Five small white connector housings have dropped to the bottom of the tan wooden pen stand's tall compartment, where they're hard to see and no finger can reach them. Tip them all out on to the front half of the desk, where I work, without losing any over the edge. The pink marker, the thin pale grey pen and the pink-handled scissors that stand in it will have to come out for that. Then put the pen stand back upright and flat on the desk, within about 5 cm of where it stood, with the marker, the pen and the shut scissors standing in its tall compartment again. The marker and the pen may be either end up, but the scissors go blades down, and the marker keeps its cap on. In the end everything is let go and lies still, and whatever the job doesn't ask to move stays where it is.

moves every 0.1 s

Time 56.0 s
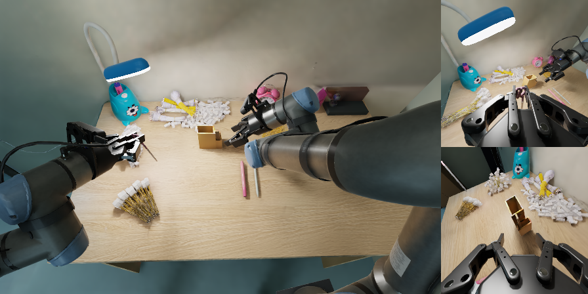C556 R509672374430571510531517593075 L446633347542546578590489458022

R489491508511487511500
R490490508511487511500
R490490508511487510500
R490489508511487510500
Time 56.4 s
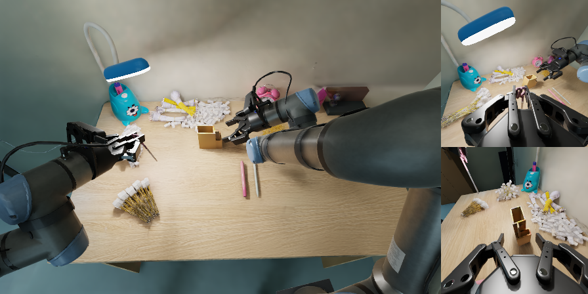C556 R505669377420560506513507599075 L446633347542546578590489458022

R490489508511487510500
R494493505507491507500
R498497502503496503500
hold
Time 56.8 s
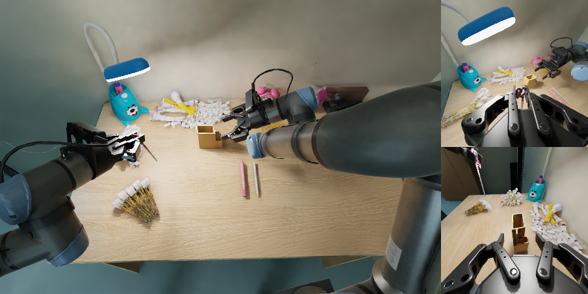C556 R502667379415553503503500600075 L446633347542546578590489458022

hold
hold
R497503500500500500487
R492506500500500500487
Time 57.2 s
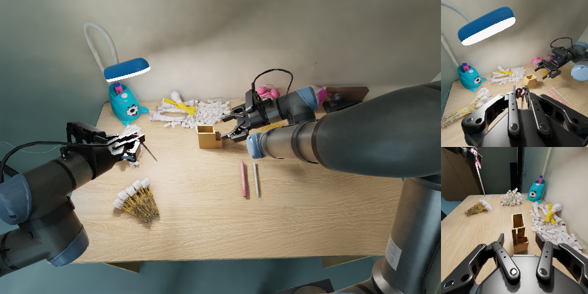C556 R502667379415553503503500600074 L446633347542546578590489458022

R488508500500499500488
R487508500
R487508501
R487508501
